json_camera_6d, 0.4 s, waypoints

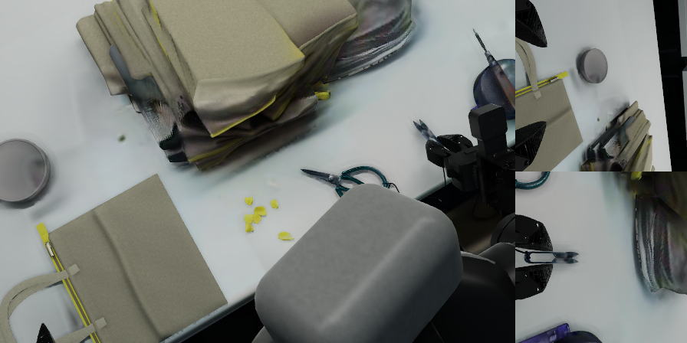R 353 -58 1073, -20 -36 91, 93 -35 7, 16. L -387 243 865, -8 -70 71, 99 -12 0, 92. Camera 1106, 0 -17 -99
{"right": {"position": [0.353, -0.058, 1.073], "rotation": [-0.295, -0.862, -0.412, 0.934, -0.351, 0.067], "gripper": 0.016}, "left": {"position": [-0.387, 0.243, 0.865], "rotation": [-0.088, -0.700, -0.708, 0.992, -0.122, -0.003], "gripper": 0.092}}

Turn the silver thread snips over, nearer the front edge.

{"right": {"position": [0.349, -0.060, 1.041], "rotation": [-0.218, -0.975, -0.041, 0.975, -0.219, 0.042], "gripper": 0.011}, "left": {"position": [-0.387, 0.243, 0.865], "rotation": [-0.088, -0.700, -0.708, 0.992, -0.122, -0.003], "gripper": 0.092}}
